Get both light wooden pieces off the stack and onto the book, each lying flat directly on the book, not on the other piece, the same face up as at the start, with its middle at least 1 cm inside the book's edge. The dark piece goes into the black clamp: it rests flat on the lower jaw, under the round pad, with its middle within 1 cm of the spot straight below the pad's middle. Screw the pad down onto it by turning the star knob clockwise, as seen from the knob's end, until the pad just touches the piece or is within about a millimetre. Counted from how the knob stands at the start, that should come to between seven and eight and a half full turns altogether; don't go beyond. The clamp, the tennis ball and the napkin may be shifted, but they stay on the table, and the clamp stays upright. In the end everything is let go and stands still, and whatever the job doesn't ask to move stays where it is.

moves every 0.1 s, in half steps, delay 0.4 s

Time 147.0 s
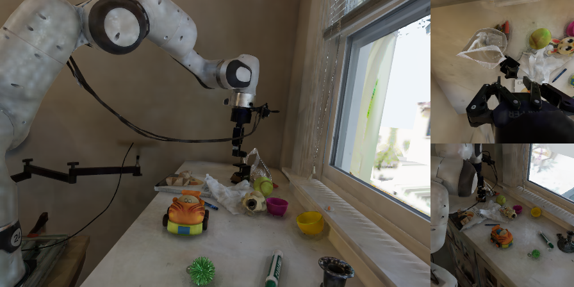C508 R522544472496600498481497402065e438462393

R544480497504496490500
R545476498506498492500
R545474498506498492500
R545474498506498492500
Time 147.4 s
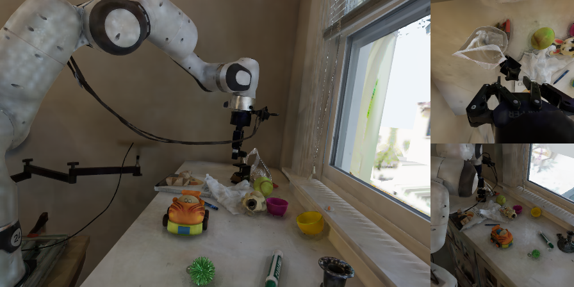C508 R522547472496600498482497402065e438462393

R540476498504498493500
R528482501504498496500
R517490503
R507500507
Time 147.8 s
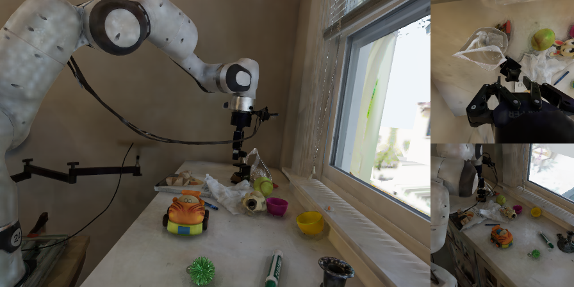C508 R523546472498600498483498402065e438462392

R503504506
R498506504
hold
hold
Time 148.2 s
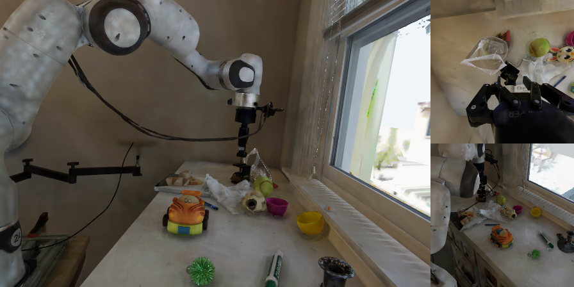C508 R528543471500600500484500401065e439462391

R497498497
R497496497
R497496497
R497498497
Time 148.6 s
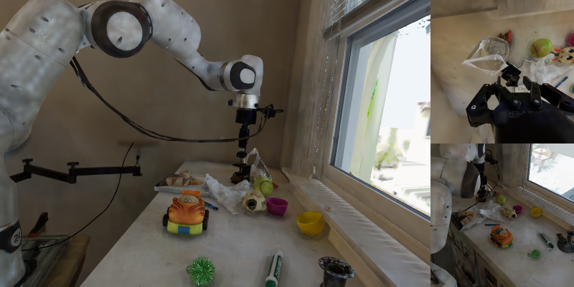C508 R528544472500600501484500401065e440463392

R497498497
R497498497
R497498497
R499498496499514499490
R497498494499526499490
R497498494499524499471
R496498496499518499478
R497498497500512500482
R497498497500508500492
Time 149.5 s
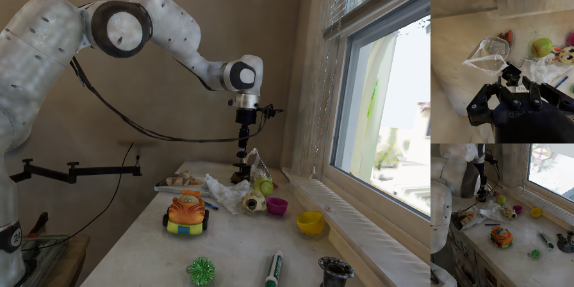C508 R528544472500600501482500402058e440463392

R497500497500508500500
R497500497500506500500
R497500497
R497500497
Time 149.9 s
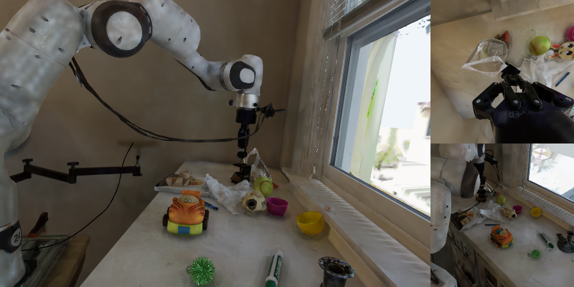C508 R528544472500600500476500403032e439463392

R497500497
R496500498
R496500498
R494500500
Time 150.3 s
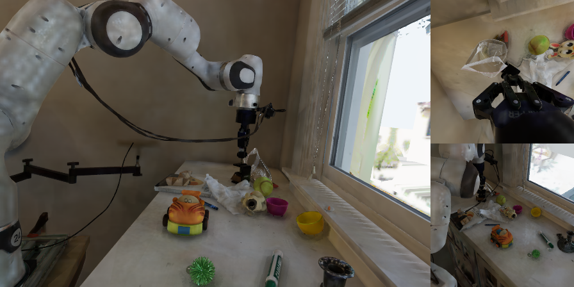C508 R528544472501600500474500403032e439463392

R494500500
hold
hold
hold
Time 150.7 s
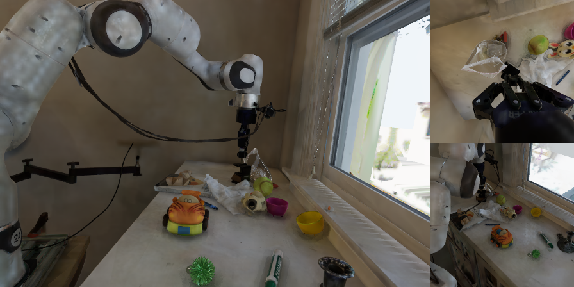C508 R528544472500600500473500404032e439463392

hold
hold
hold
R500504500500512500468
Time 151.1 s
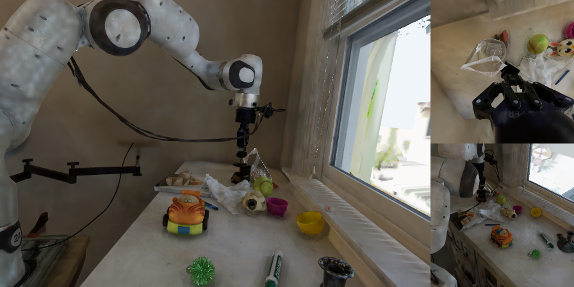C508 R527544472500600500473500404032e439462392

R500506500500524500468
R500508500500538500469
R500510500500548500469
R500510503500580500469
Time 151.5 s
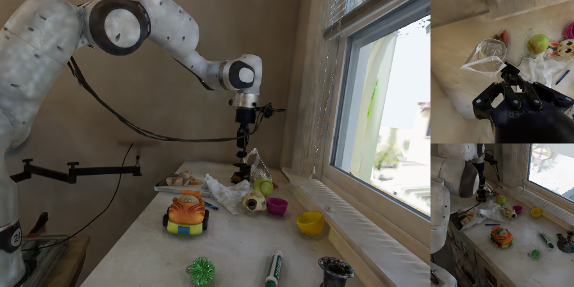C508 R528544472500600500473500404032e439462392

R500510503499610501490
R500510503499632501490
R500510503499642501490
R498510504497646500490
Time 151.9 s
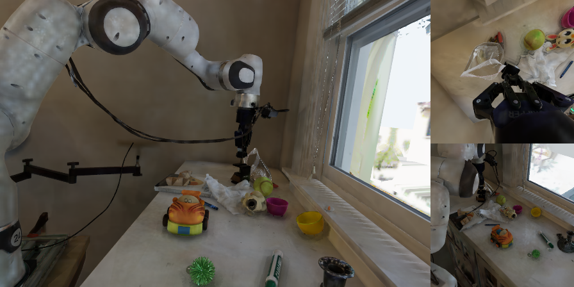C508 R528544471500600500455501411031e438462392

R498510504497648500490
R498510504497648500490
R498510504497648500490
R498510504497648500490
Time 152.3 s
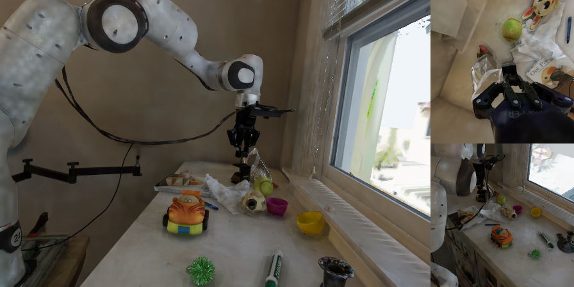C508 R528544471500600501410500456031e437462394

R497510503497650500490
R497510503497650500490
R497510503497648500490
R496510504497648500490
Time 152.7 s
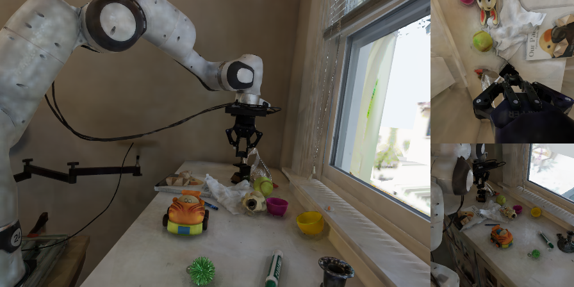C508 R528544471500600500405500531031e435461396

R496510504497648500490
R494510506497648500490
R493510504497648500490
R491510505497648500490
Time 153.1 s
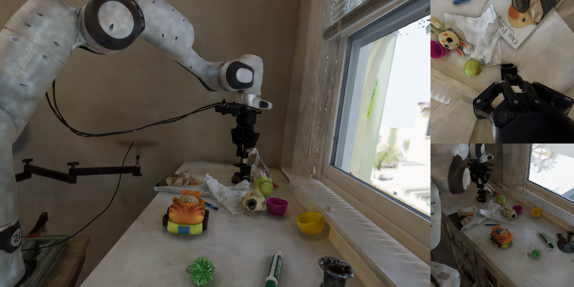C508 R528544471499600501453499588031e434461398

R491510505497648500490
R490510507497646503490
R490510507497646503490
R488510508497646503490
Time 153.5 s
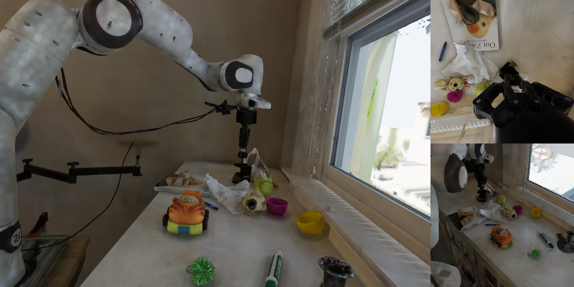C508 R528544471500600501528499596031e432461399

R487510510497648503490
R487510510497624503490
R486510511496598504490
R486510511496560504490
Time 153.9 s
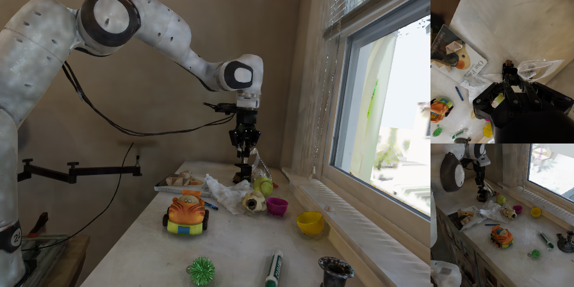C508 R529544471500600502587499550031e431461401

R486510511496532504490
R486510511494514503490
R486510511494504503490
R486510511
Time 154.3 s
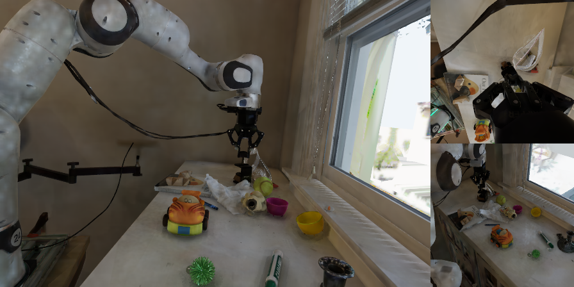C508 R529544471501600502599499490031e430461402

R488510511
R494510508
R498510507
R504508504
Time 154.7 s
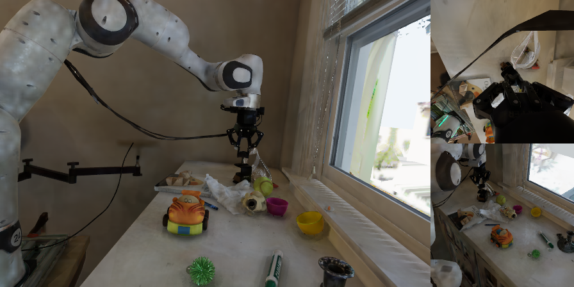C508 R528544471501600502598500479031e429461402

R506508503
R506508503
R504508502
R504508502
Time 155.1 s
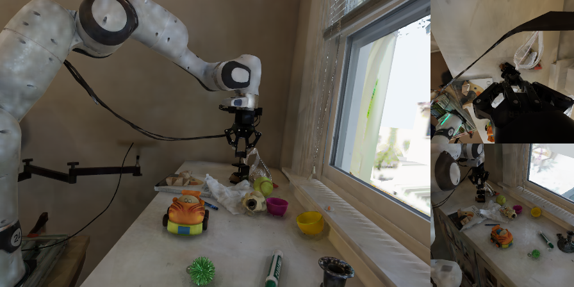C508 R526544472500600501598501480031e429461403

R503508500
R501508499
R500508500
R500508500
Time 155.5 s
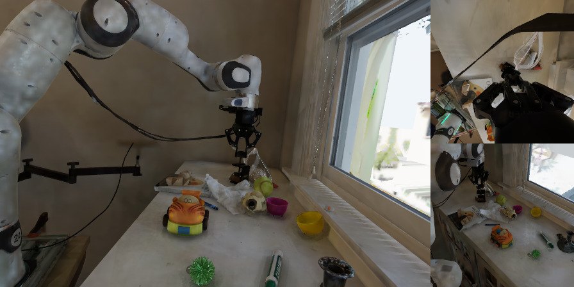C508 R527544472500600500598500480031e429461404

R500508500
R500506500500500500534
R500504500500500500534
R500490500500500500534
R501466499501500499525
R504440499503500497515
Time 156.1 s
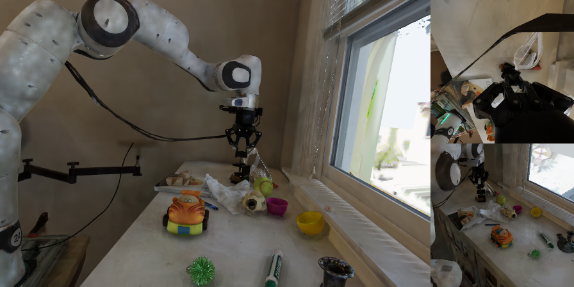C508 R527544472500600500598500480031e429462404

R504424496503500497506
R502430493501486499500
R502438490501470499500
R500454489503428500500
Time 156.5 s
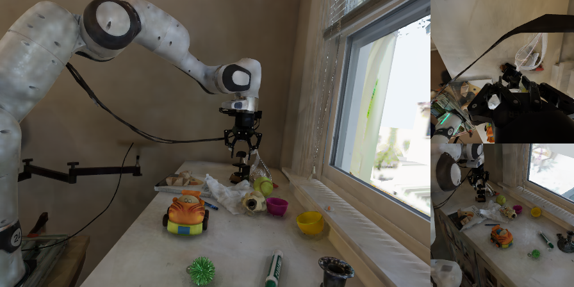C508 R527546473499600499598501481062e430462405

R500464489503394500500
R499470487503370500500
R500470486503360500500
R499468487504354502500
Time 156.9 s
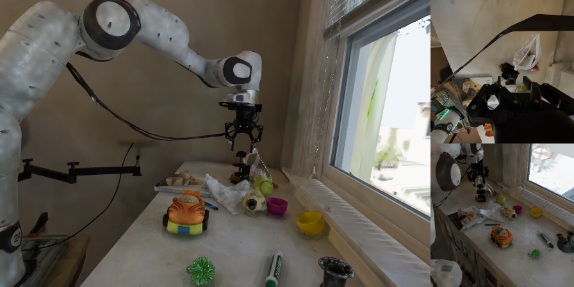C508 R527540474500600499599500488065e430462404

R499468487504352502500
R499468487504352499500
R500468486504352499500
R502468487504352499500
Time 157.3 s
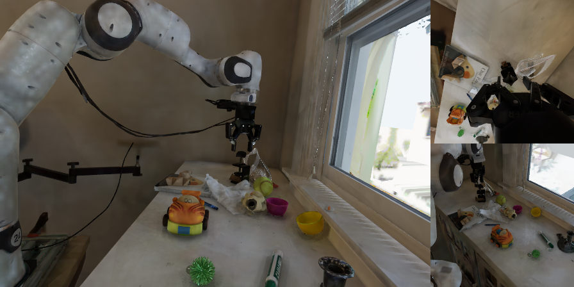C508 R527540473499600498588502547065e431463403

R502468487504350499500
R503468489506350497500
R503468489506350497500
R503470489504352496500
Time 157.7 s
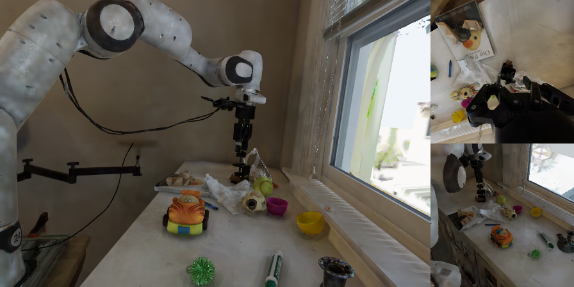C508 R527540473498600498534502594065e433463401

R506470489504352496500
R506470489504352496500
R506472489504350496500
R506474489504350496500
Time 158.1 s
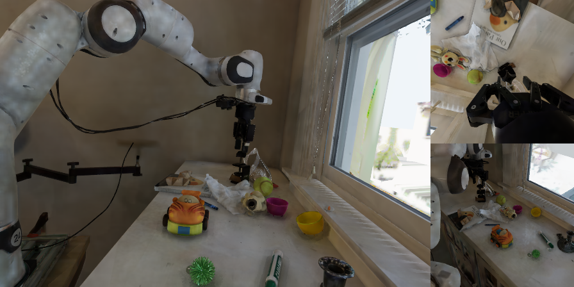C508 R527540473497600498462500593065e434463400

R506476489504350496500
R506478489503350497500
R503480489503352497500
R503480489503352497500
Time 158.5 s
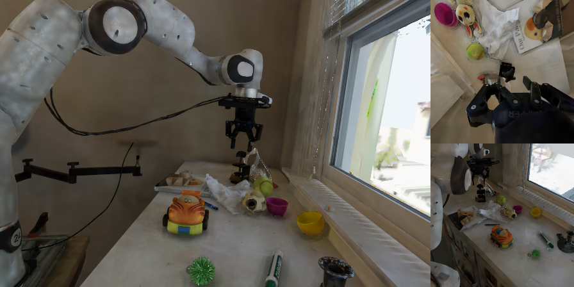C508 R527539473498600498410499544065e435463398

R503480489503350497500
R503478489503350497500
R503478489503350497500
R503486489502378496500
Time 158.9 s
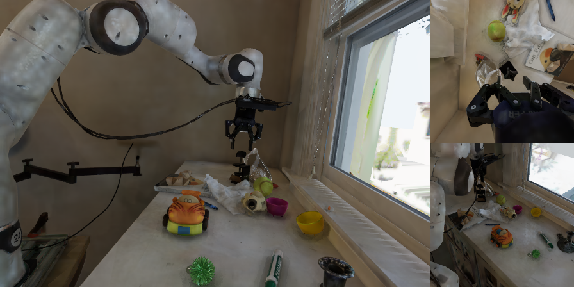C508 R527539473499600499404498472065e437463396

R504494490502404496500
R503504489500434497500
R502510490500456497500
R502510490502470496500
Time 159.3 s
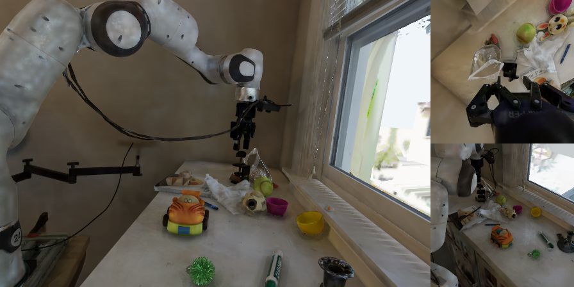C508 R527539473499600499447499415065e438463394

R503506492503478497500
R506502492504484496500
R507500493504490493500
R507502493504492493500
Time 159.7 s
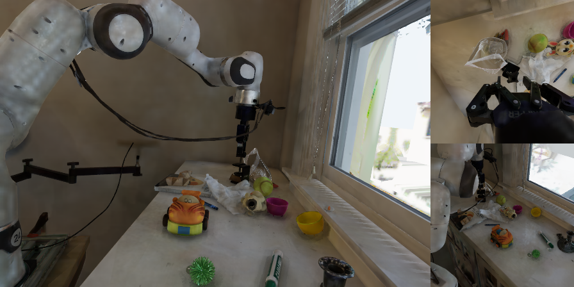C508 R527541473498600498476498403065e439464394

R504498493504492493500
R504492493503492494500
R506486492503492494500
R507482493504494493500
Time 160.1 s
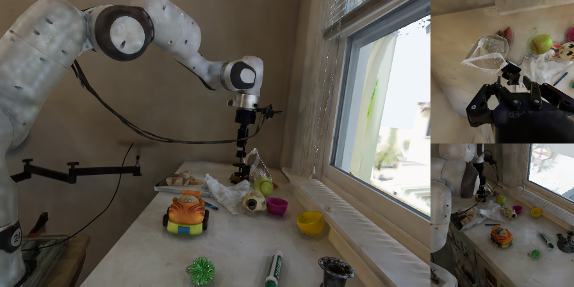C508 R527545473497600498480498402065e440464394

R507482493504494493500
R507482493504494493500
R504482490503494494500
R499484490
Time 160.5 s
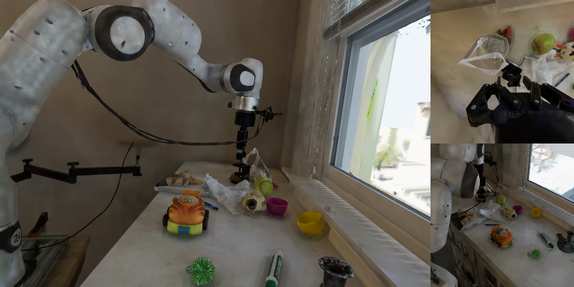C508 R526546473497600498481498402065e440464394

R495488491
R494494494
R496498498
hold
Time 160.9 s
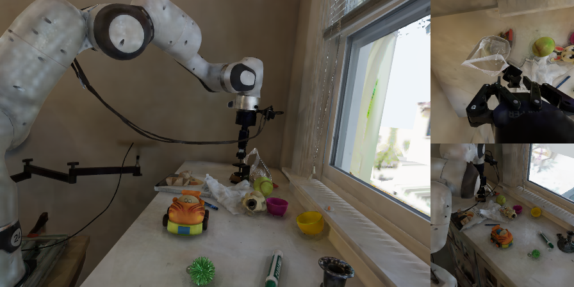C508 R528545473499600500483500401065e440464393

R501504501
R503504503
R503502503
R503500503
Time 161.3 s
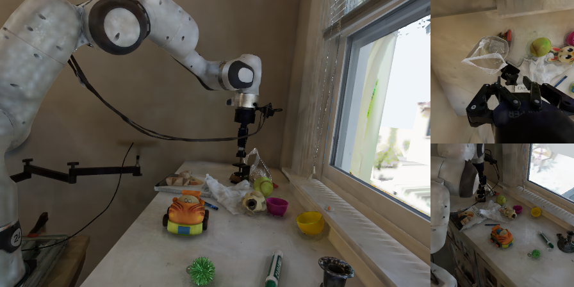C508 R527544472501600500484500401065e438462392

R503500503
R503500503
R503500503
R503500503
R503500503500506500490
R503500503500510500490
R503500503500510500471
R503500503500508500478
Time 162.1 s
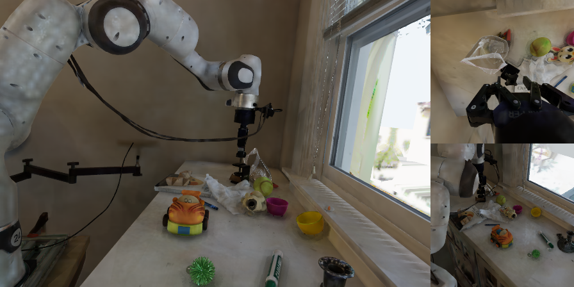C508 R527544472501600500484500401065e438462392

R503500503500506500482
R503500503500506500492
hold
hold
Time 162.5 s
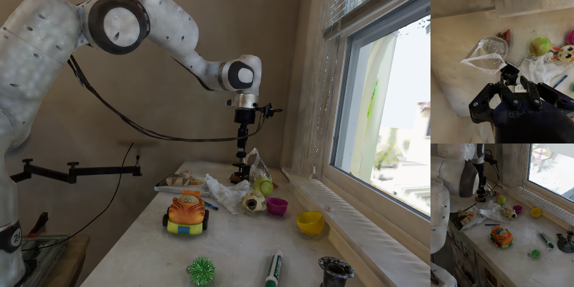C508 R527544471501600500482500402046e438462392

hold
hold
hold
hold
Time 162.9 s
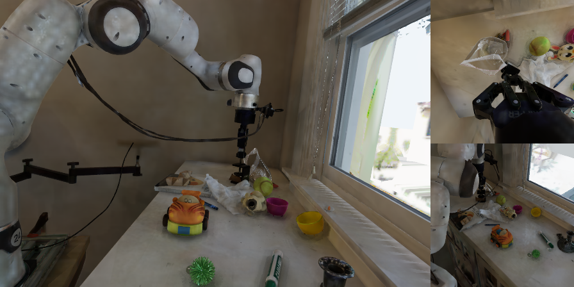C508 R527544472501600500480500402032e438462392

hold
hold
hold
hold
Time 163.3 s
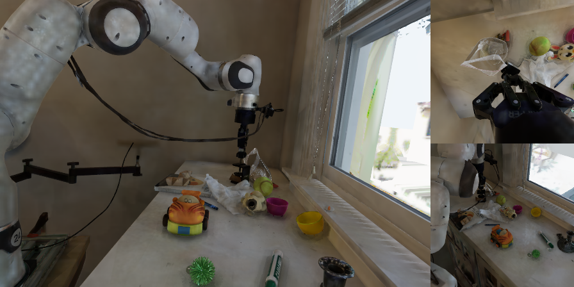C508 R527544472501600500479500402032e438462392

hold
R497502500500512503468
R497504500500524503468
R499506501500538500469
R497508500500546500469
R497508500500580500469
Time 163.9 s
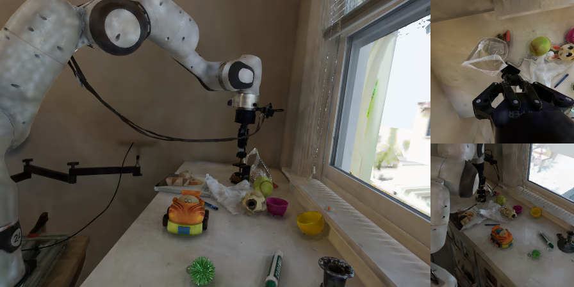C508 R527544472501600500479500402032e438462392

R497508500500610500490
R497508500500634500490
R496508498500644500490
R496508498499648499490
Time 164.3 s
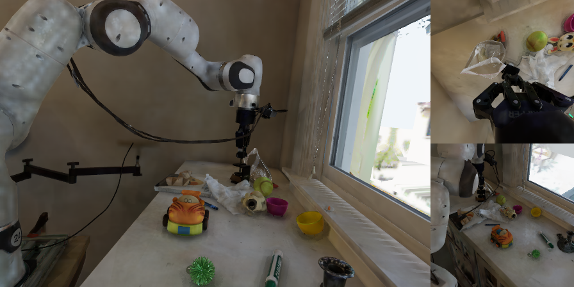C508 R528544472500600500460500408031e438463393

R494508497499650499490
R494508497499650499490
R496508496500652497490
R496508496500652497490
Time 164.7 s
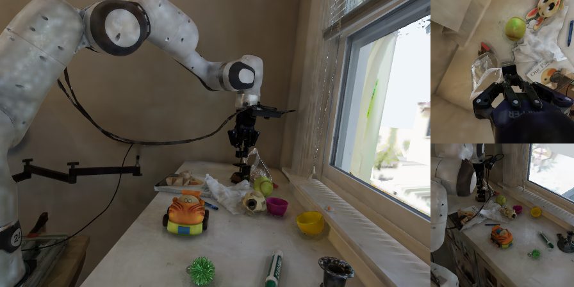C508 R528544472499600500413499451031e438463395

R496508496500652497490
R494508494500652497490
R494508494500652497490
R494508494500652497490
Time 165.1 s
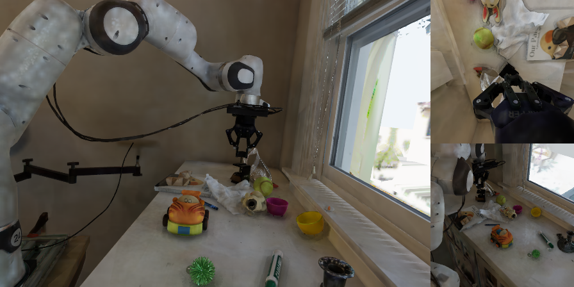C508 R528544473499600499403499526031e436463397

R494508494500652497490
R494508494500652497490
R492508494500652497490
R492508494499652499490
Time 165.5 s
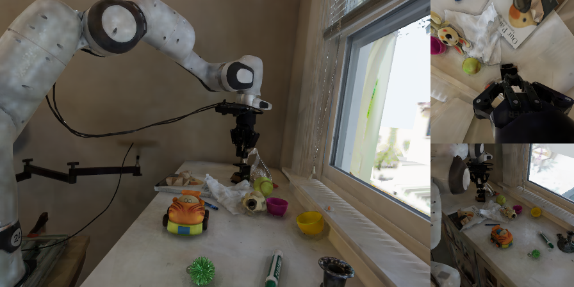C508 R528544473499600499450500586031e435463399

R490508493500652500490
R490508493500652500490
R489508494500652500490
R487508493500652500490
